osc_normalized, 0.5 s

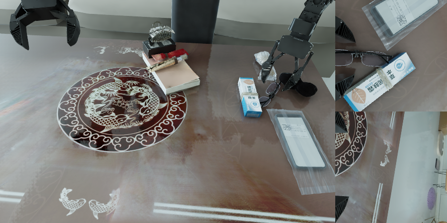R 472 -337 191, 78 23 -58, 28 -96 0, 94. L 344 257 38, 37 -23 -90, -53 -85 0, 53. Camera 893 -14 493, -66 -7 -75, -11 99 1

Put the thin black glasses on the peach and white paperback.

[0.000, 0.000, 0.000, 0.000, 0.000, 0.000, -1.00, 0.039, -0.030, -0.083, 0.000, 0.000, 0.000, -0.13]
